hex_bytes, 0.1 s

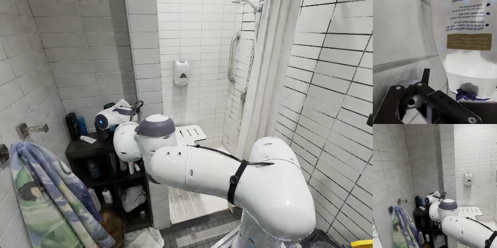R -355 452 1064, 8 22 97, -100 1 8, 82. Camera 654, 0 47 88, 100 0 0

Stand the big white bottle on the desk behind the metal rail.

7FB8017FC800800800086
